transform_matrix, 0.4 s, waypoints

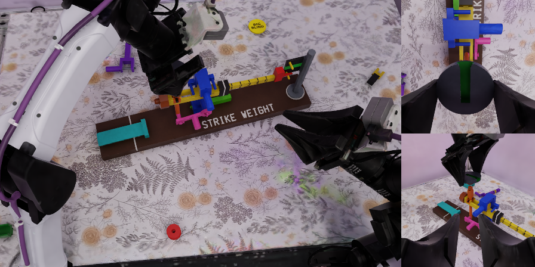R 210 -137 280, 58 77 25, 80 -60 0, 26. L 353 45 224, 11 -49 -86, -98 -20 -1, 64. Camera -47 19 813, 42 -2 -91, -7 -100 -1
right matrix: -0.148 0.799 0.583 0.210 -0.196 -0.601 0.775 -0.137 0.969 0.000 0.246 0.280; gripper: 0.026
left matrix: 0.168 -0.980 0.106 0.353 -0.847 -0.198 -0.493 0.045 0.505 -0.007 -0.863 0.224; gripper: 0.064

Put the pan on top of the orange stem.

left matrix: 0.168 -0.980 0.105 0.355 -0.856 -0.198 -0.478 0.044 0.489 -0.009 -0.872 0.214; gripper: 0.023
